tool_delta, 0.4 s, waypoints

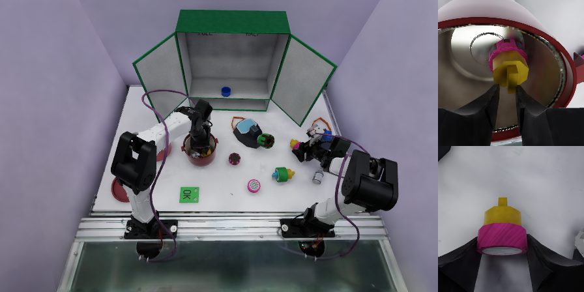R 368 825 455, -47 45 76, 85 0 52, 52. L -71 781 417, 15 98 15, 99 -14 -8, 21. Camera 850, 0 87 49, 100 0 0

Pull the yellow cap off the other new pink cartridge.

R555481469507501499459 L508511441500499500501
